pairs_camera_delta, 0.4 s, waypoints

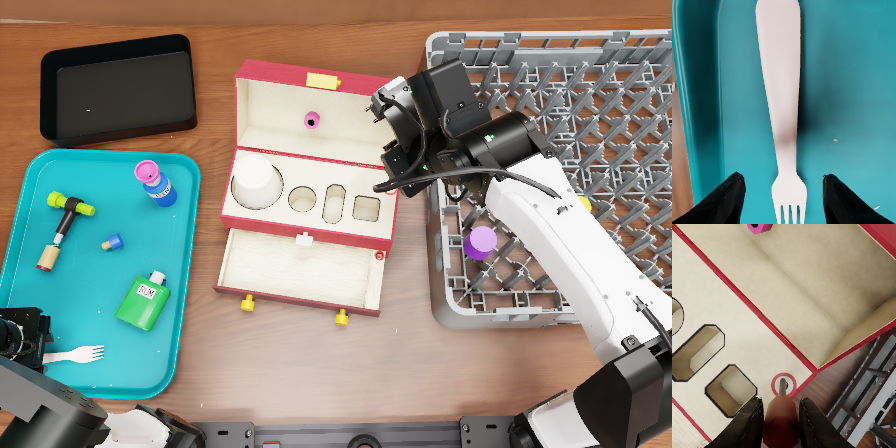R 86 -92 778, -30 -8 95, 80 -56 21, 15. L -435 193 833, 2 35 94, -5 -94 35, 36. Camera 907, 1 -33 -94

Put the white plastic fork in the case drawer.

R: position x=+0 y=+5 z=+11 rotation rx=-0.3 ry=+0.3 rz=+0.2 grip=-6 | L: position x=-5 y=+6 z=+11 rotation rx=+0.3 ry=-2.0 rz=-4.2 grip=-1
